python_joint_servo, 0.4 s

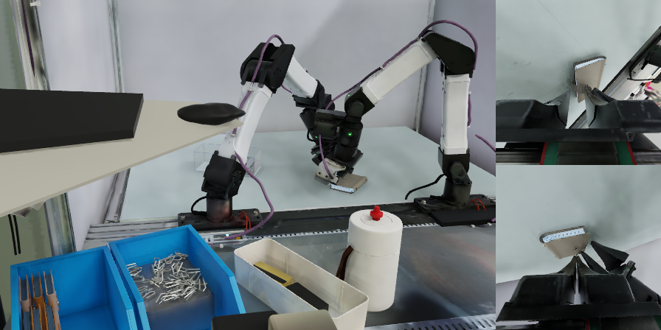R joints 70 96 54 -41 22 -69, 186 -72 46, 39 -3 -92, 63 74 24, 0. L joints -46 125 90 -44 30 -8, 225 -56 33, -24 -48 -84, -59 -62 52, 28. Camera -1033 393 534, 93 -14 -35, -15 -99 0
right.servo_j([1.221, 1.680, 0.940, -0.717, 0.376, -1.201])
right.gripper.move(0.000)
left.servo_j([-0.803, 2.176, 1.571, -0.765, 0.524, -0.142])
left.gripper.move(0.028)

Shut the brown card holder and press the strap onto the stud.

right.servo_j([1.217, 1.716, 0.893, -0.704, 0.291, -1.189])
left.servo_j([-0.838, 2.225, 1.539, -0.730, 0.505, -0.150])
